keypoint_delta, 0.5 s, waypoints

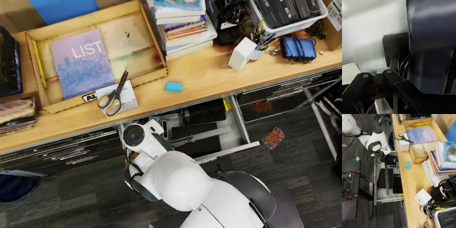R -105 1116 205, 4 100 8, -100 3 5, 65. Camera 1340, 0 95 30, 100 0 0

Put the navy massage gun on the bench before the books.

R500501500433503504550498499
